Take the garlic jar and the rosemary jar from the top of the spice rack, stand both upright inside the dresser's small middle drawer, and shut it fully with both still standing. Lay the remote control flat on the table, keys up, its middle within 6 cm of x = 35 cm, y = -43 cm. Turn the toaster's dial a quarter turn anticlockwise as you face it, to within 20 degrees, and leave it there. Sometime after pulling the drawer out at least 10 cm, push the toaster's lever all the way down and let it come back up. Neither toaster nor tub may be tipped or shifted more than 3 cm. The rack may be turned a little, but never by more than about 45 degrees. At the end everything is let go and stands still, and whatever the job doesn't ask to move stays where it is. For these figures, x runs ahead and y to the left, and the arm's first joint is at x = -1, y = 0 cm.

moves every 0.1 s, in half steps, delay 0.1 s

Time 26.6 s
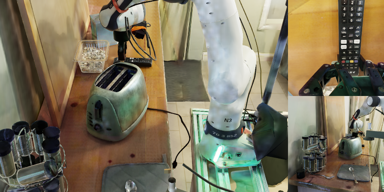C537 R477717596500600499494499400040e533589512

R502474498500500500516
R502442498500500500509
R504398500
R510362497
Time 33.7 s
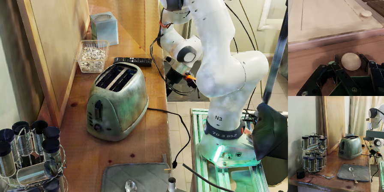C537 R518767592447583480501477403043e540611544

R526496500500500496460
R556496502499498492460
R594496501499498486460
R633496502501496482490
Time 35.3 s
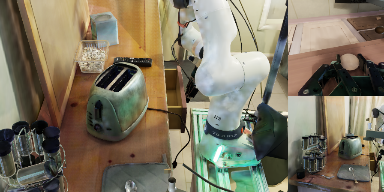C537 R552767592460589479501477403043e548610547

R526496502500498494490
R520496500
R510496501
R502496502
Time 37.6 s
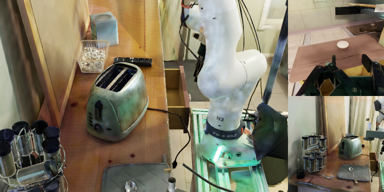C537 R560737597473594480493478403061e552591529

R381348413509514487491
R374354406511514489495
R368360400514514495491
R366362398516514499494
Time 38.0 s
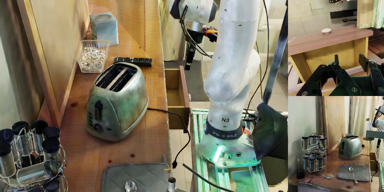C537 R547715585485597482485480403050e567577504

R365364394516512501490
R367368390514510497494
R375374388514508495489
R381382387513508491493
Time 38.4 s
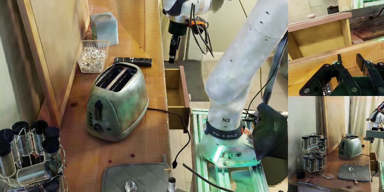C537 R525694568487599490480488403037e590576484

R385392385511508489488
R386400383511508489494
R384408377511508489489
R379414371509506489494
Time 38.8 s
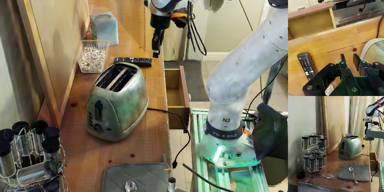C537 R511680553491600496477494403025e598579475

R377420363509508489488
R374424355509508489493
R374438347509510487489
R375448339507510487495
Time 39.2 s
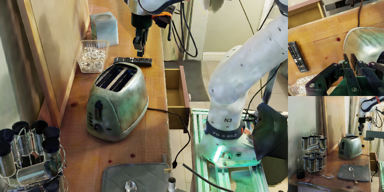C537 R496669534496600505473504404012e600580471

R378466329507510487493
R378484323507510485500
R383506317509512485494
R389524310509512483500
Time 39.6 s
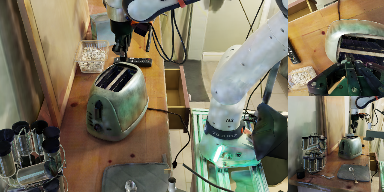C537 R482663512500599514468513406003e596578470

R401544307509512483500
R408556307509512483500
R427558337505510486500
R441554364503508488500
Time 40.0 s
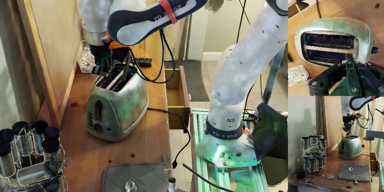C537 R469667485505597524461524411001e583575471

R459540409499506488499
R469526438495502490499
R478516456493500491499
R483512461493500491499
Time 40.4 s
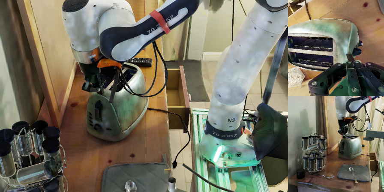C537 R466671478507596526459526413001e576574472

R487510461493498492499
R487512461493498492499
R489512465493498492499
R492512473496500494499
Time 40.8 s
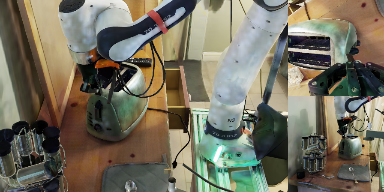C537 R464671476509596526460527412001e573574472

R495510482496500496499
R499504492
R502500498
R504498502
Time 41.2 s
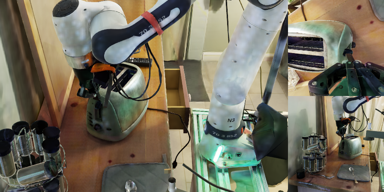C537 R463673473511597524460526412001e570574473

R504496504
R504496504
R504496504
R504496502
R504496502
R504498502
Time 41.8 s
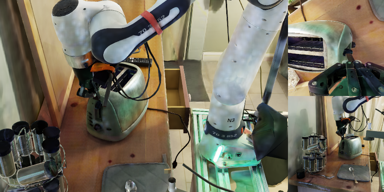C537 R463673473511597523460526412001e570574473

R504500502
R504502502
R504504504
R504504502
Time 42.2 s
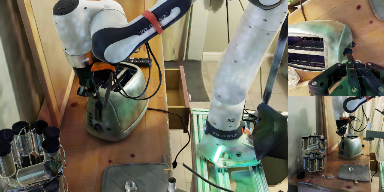C537 R464672473510597524460526412001e571574472

R502504502
hold
hold
hold
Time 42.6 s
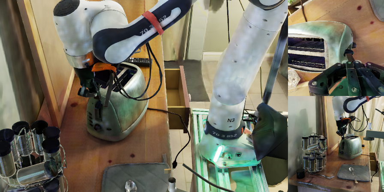C537 R464672473511596524461526412001e571574472

hold
R498524502
R498548502
R496566500
R492578499
R490582497
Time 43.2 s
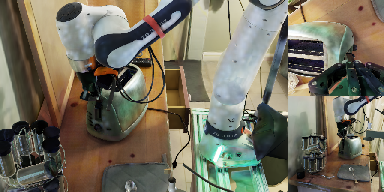C537 R465678474511597524461526412001e571574472

R486584497
R486576495
R486570495
R488562499
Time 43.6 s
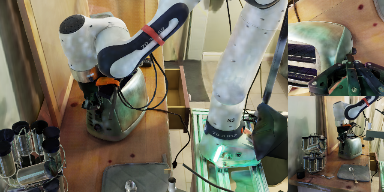C537 R465686473510597523462525411001e568574473

R490558501
R492548503
R492538505
R494532504
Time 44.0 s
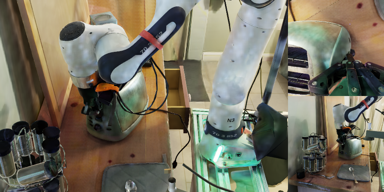C537 R464690472510597522462524411001e565574474

R494530506
R494528506
R494528506
R494526506
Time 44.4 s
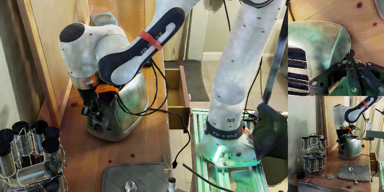C537 R464691472509597523462525411001e565574474

R496520506
R499516508
R499516508
R499516508
R499516508
R499516508
R499516508
R499516508
R499516508
R499516508
R499516508
R496486504
R496458500
R494424496
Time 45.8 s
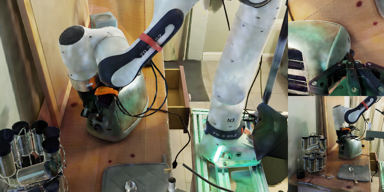C537 R464692472509597523461525411001e564574474

R491390491
R488362455499516510514
R490346419496528522500
R490350374494532527518
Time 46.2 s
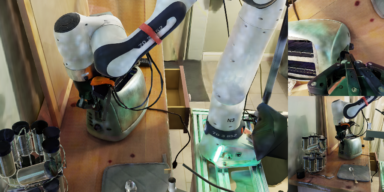C537 R461680471508597524456525414008e567574473

R494358344496534526508
R492376322496530522526
R487390314496528520519
R471410312493528519530
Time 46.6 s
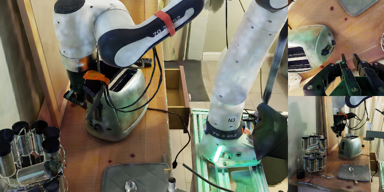C537 R459660447495597523439515422032e572575470

R457426311493528517521
R437448314493530517516
R423462317493532517507
R426478347491528513505
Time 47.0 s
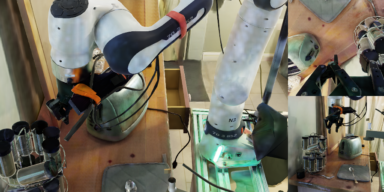C537 R452652420484596524428505431057e563575469

R434486375491524507500
R456488421492518501500
R474486454496512496500
R488482475498506496500
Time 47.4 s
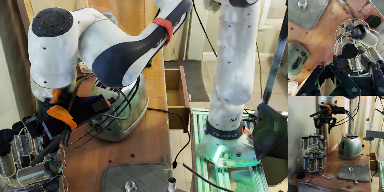C537 R445652407481596522422499437058e549577470

R497478484
R503476488
R507476487
R505482490
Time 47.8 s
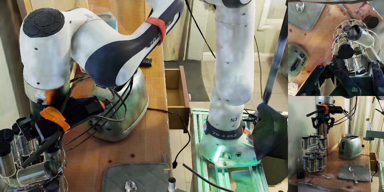C537 R444652406482596522421500438058e545578470

R502490494
hold
R496504502
R498504502
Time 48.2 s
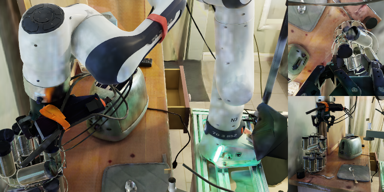C537 R444650405483596522421500439058e545579470

hold
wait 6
R499522508
R497548516
R494566521
